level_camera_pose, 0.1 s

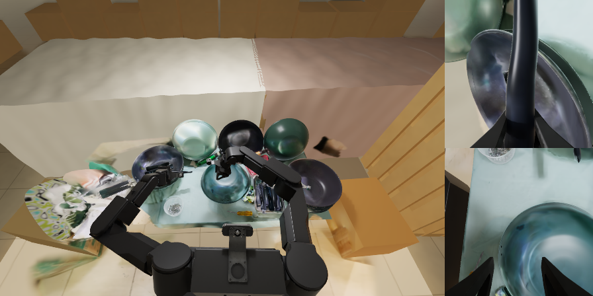R -34 951 601, -44 89 -13, -13 8 99, 47. L -326 997 646, -4 73 68, 2 68 -73, 21. Camera 1171, -1 77 64, 100 1 0
R492738400456589487487508599047 L419749412496573568502568427021

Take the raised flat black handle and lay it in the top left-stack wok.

R494737400458590488488508599048 L408749416495581559513559420000
